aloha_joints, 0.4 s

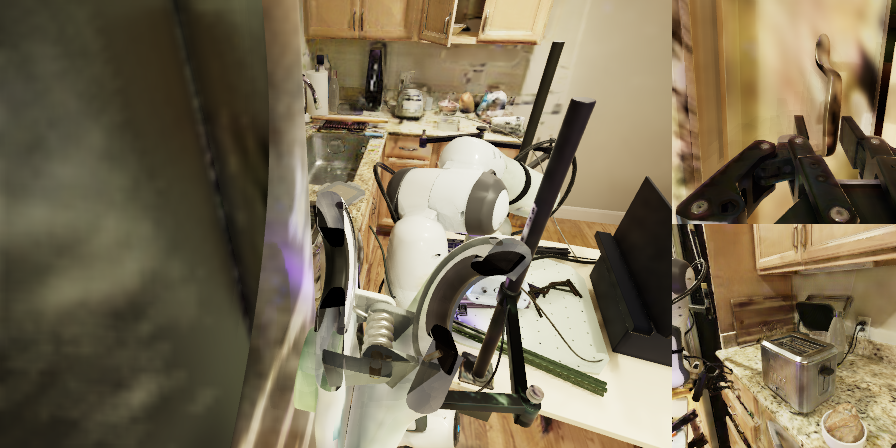R joints 63 59 12 -110 -107 110 71, 313 480 -110, 89 2 -46, -45 -7 -89, 31. Camera 118 853 759, 30 -77 -57, -93 -36 0
[1.103, 1.033, 0.208, -1.926, -1.874, 1.921, 1.247, 0.35]

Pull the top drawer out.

[1.070, 1.067, 0.202, -1.881, -1.893, 1.971, 1.232, 0.35]
